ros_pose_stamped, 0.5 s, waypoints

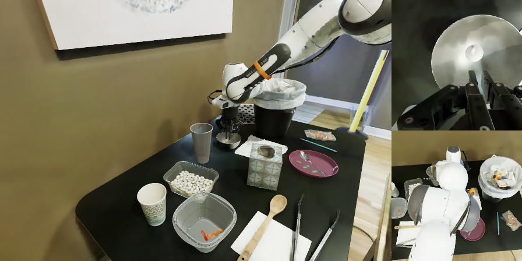R 701 -105 75, 3 3 -100, -86 -51 -3, 13. Camera 214 600 562, 63 -62 -47, -72 -70 -4
pose: {position: {x: 0.7013, y: -0.1045, z: 0.0746}, orientation: {x: -0.868, y: 0.496, z: -0.005, w: 0.017}}
gripper: {position: 0.0134}

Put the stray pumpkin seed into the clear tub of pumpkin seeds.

pose: {position: {x: 0.7075, y: -0.1175, z: 0.0305}, orientation: {x: -0.862, y: 0.506, z: 0.000, w: 0.015}}
gripper: {position: 0.0141}
